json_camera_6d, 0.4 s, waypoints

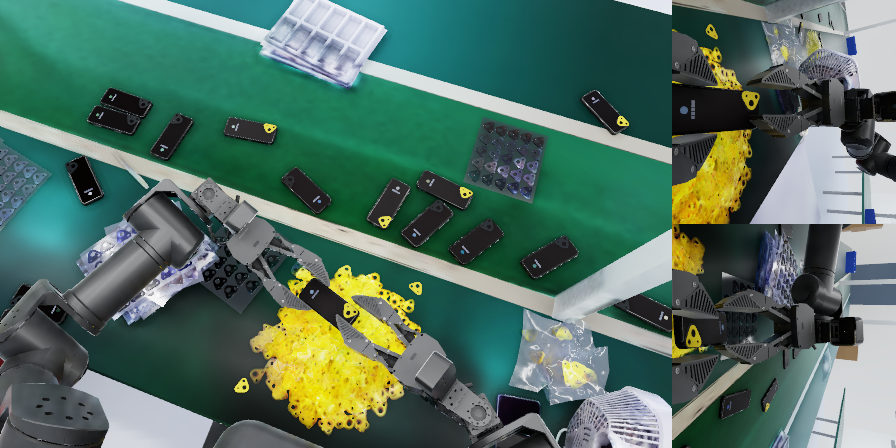R 25 147 838, -72 -47 51, 64 -74 22, 36. L -37 122 877, 75 65 12, -62 76 -17, 46. Camera 950, 0 -37 -93
{"right": {"position": [0.025, 0.147, 0.838], "rotation": [-0.271, -0.486, -0.831, 0.638, -0.737, 0.223], "gripper": 0.036}, "left": {"position": [-0.037, 0.122, 0.877], "rotation": [0.206, -0.055, -0.977, -0.625, 0.761, -0.175], "gripper": 0.046}}

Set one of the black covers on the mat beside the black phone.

{"right": {"position": [0.025, 0.147, 0.839], "rotation": [-0.270, -0.487, -0.831, 0.639, -0.736, 0.224], "gripper": 0.020}, "left": {"position": [-0.037, 0.122, 0.876], "rotation": [0.205, -0.055, -0.977, -0.624, 0.762, -0.174], "gripper": 0.001}}
